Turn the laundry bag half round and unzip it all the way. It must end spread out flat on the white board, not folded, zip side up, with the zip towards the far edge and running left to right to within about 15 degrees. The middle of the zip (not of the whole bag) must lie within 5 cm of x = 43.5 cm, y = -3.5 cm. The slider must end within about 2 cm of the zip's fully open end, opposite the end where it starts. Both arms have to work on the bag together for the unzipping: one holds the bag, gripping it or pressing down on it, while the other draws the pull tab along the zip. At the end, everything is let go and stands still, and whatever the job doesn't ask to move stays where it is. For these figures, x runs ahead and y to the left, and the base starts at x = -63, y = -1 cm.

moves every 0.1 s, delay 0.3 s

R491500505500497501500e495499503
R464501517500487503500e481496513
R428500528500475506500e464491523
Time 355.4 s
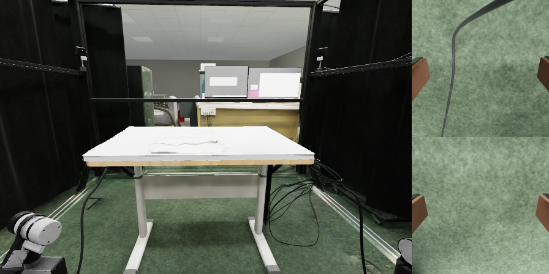C513 R618661342501600499600499502074e631653296 L385659363500600501600500499075e380645306 E500513

R397496533501465508500e449484531
R373490529502458507500e438476535
R359486517502454505500e431468535
R356484501502453503500e428461531
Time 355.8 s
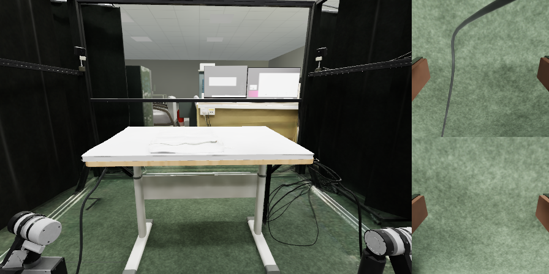C513 R595661351494600499595506530074e619650303 L385659363500600501600500499075e380645306 E500513

R364486485503456500500e429456523
R381490475504461497500e434455515
R403495471505467495500e442458508
R427499473505474494500e452463503
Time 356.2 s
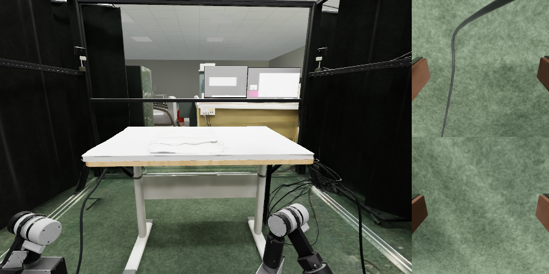C513 R533656355490599495552509585074e590636316 L385659363500600501600500499075e380645306 E500513

R451501480504481495500e465473499
R474501489502489497500e480484498
R491500495501497499500e493494499
R498500499
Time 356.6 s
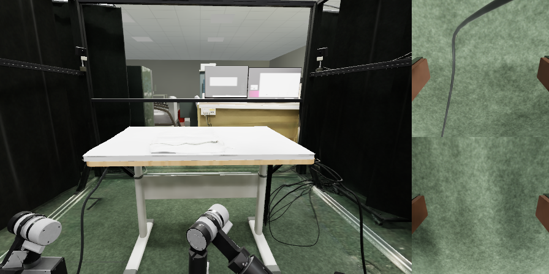C513 R495655343498600499509501600074e567619320 L385659363500600501600500499075e380645306 E500513

hold
hold
hold
R500483501500500500477 L508486500500500498500
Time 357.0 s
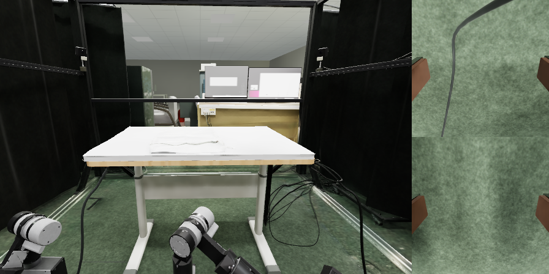C513 R491655341500600501503499600074e563616319 L385659363500600501600500499075e380645306 E500513

R501466502500500500477 L515472499500500497500
R500462503500500500492 L517468500500500496500
R501463503500500502500 L518468501500500496500
R499476502500500499500 L510480500
R499476502500500500500 L510480500500500498500
